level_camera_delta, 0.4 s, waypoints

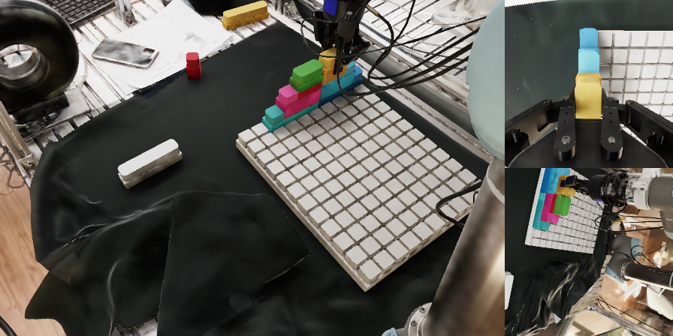R 171 582 702, 0 100 0, 58 0 -82, 32. Camera 716, 1 80 60, 100 -2 0

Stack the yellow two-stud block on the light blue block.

R499508500500500500469
